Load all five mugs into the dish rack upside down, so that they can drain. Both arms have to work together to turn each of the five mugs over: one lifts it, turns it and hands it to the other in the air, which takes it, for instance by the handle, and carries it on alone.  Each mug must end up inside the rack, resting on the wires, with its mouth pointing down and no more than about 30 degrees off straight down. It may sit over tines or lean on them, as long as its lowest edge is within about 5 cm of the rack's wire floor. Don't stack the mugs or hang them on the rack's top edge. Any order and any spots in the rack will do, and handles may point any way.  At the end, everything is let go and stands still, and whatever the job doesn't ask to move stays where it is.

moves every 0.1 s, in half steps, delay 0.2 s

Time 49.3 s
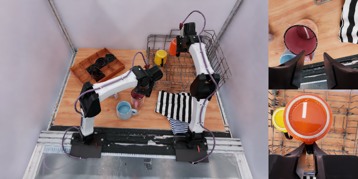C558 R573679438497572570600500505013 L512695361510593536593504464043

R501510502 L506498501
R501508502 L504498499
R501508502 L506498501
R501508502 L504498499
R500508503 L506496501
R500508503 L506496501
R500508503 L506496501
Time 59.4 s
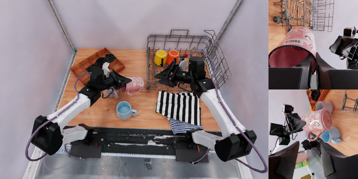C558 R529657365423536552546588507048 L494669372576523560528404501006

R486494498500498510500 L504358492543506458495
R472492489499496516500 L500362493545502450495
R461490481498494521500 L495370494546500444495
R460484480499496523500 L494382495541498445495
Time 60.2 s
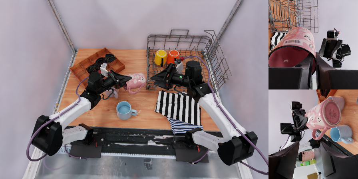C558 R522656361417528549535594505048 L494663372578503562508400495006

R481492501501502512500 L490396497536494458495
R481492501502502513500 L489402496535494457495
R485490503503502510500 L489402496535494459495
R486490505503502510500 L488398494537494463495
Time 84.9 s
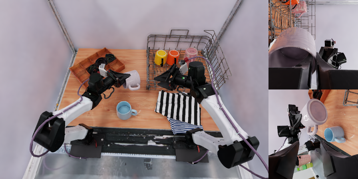C558 R526658360423533554541591503048 L494665377573501569502400500006

R479480495506502518500 L505364476551506458495
R481480494506502518500 L501370474549506462495
R480484490506500518500 L503378473547506463495
R480484490505500516500 L501384472545506464495
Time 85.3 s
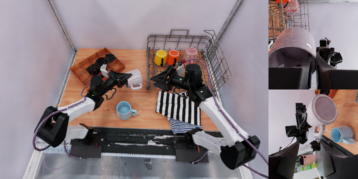C558 R522656360421528555535594502048 L495662377573490568493400493006

R483482490505500516500 L503384470544506462495
R487482492506500515500 L501386472542506466495
R490486493505500514500 L499386471541504467495
R491488494506500511500 L499384471540504470495
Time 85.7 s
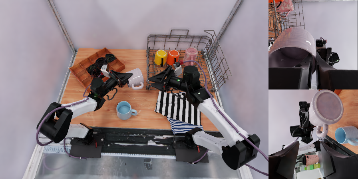C558 R519656359419524554530595503048 L497662376573484567488401490006

R494486495504500509500 L497388472539504471495
R495488494506500508500 L497396472537504473495
R499492496505500506500 L495400474537504475495
R498494494504500505500 L495400474535504477495
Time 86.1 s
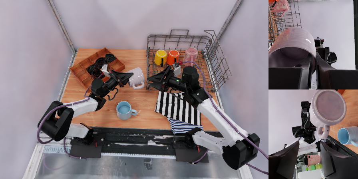C558 R518655359419522554528596503048 L497659376572480566485402488006

R500496493504500505500 L495402474535504477495
R500496493 L495402474535504477495
R500496493 L494404475533504478495
R499492496 L493412480530502480495
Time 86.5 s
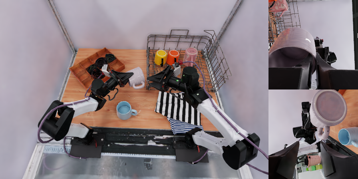C558 R518655359419521555527596503048 L497658375572478565483402486006

R499492498 L493422483527500483495
L492432486524500485495
L493448488519500489495
L493466490514500492495
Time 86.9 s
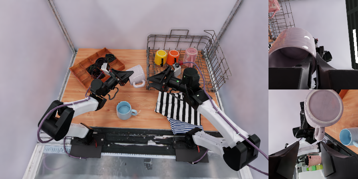C558 R518654358419518555525597505048 L497652374572469563478405479006

L494482495508500497495
L496494498
hold
hold
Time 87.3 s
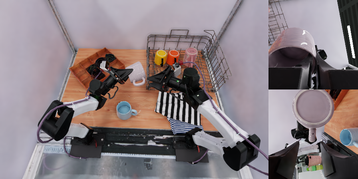C558 R518654359419518555525597505048 L497647373570463561474407473006

L500504503
L501504502
L501504502
L501506502
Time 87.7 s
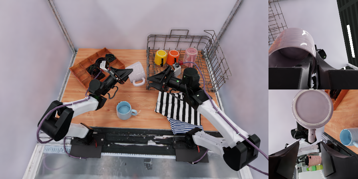C558 R518654359419518555525597505048 L497646372571462560474407473006

L502508503
L502508503
L502508503
L501506504
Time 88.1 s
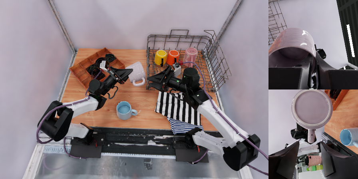C558 R518654359419518555525597505048 L497646372571462560474407473006

L500504503
hold
hold
hold
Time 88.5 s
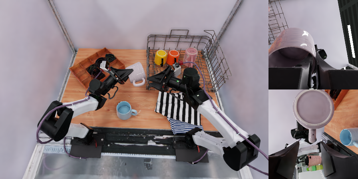C558 R518654358419518555525597505048 L497647373571464560475407474006

R494506502
R485510503497500500500
R466518511496502501500
R453522517494504502500
R457518522495506504500
R464508529496508505500
R473496530500508507500
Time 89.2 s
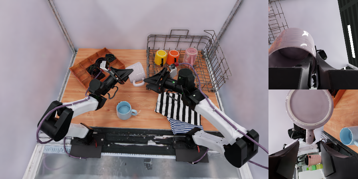C558 R511659358418522553527596501048 L497647373571464560475407474006

R473492530502508506500
R475488526502506506500
R483482520503504508500
R485476521506504508500
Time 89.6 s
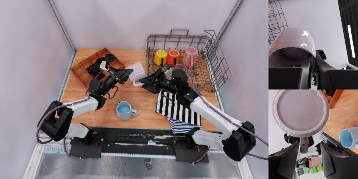C558 R508662361419524554527596498048 L497647373571464560475407473006

R485474521506504508500
R481474521506502508500
R481474519505502506500
R484472519506502505500
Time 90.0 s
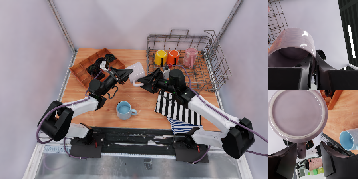C558 R506663362420524555527596497048 L497647373571464560475407473006

R486470518506502505500
R490470517508502507500
R492470516508502507500
R495470516508502507460 L503500498
